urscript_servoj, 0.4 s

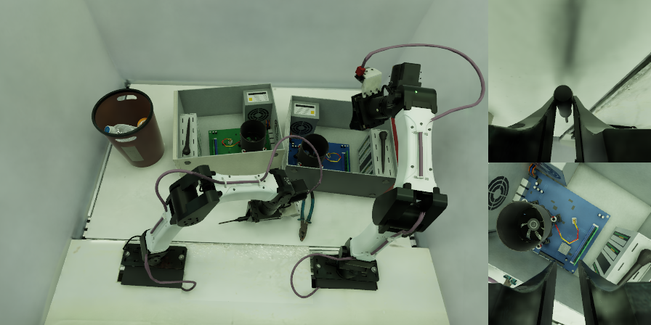R joints -7 97 108 -70 -22 -27, 381 -300 280, 52 31 -80, 46 -89 -5, 24. L joints -68 122 92 -69 -4 8, 141 4 48, 0 17 -99, -97 -24 -4, 17. Camera -170 11 990, 48 3 -88, 6 -100 0
servoj([-0.1229, 1.6935, 1.8835, -1.2265, -0.3792, -0.4742]) # right
rq_move(187) # right
servoj([-1.1841, 2.1327, 1.6091, -1.2074, -0.0732, 0.1338]) # left
rq_move(206) # left

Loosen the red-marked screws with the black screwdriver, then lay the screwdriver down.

rq_move(186) # right
servoj([-1.1752, 2.1721, 1.5720, -1.1874, -0.0474, 0.1595]) # left
rq_move(255) # left
